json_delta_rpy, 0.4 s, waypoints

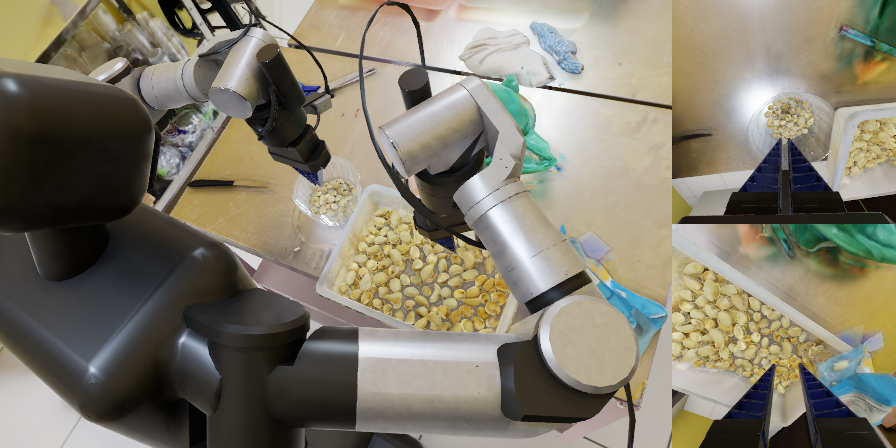R 306 -268 94, 0 0 -100, 60 -80 0, 35. L 327 38 81, 1 -8 -100, -1 -100 8, 10. Camera 29 -436 814, 27 46 -85, 48 -83 -29

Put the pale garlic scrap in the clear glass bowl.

{"right": {"position": {"x": 0.0, "y": -0.1, "z": 0.1}, "rotation": {"roll": -0.1, "pitch": 0.4, "yaw": 0.6}}, "left": {"position": {"x": -0.4, "y": 0.0, "z": -37.4}, "rotation": {"roll": 0.4, "pitch": 0.2, "yaw": 0.4}, "grip": 0.25}}
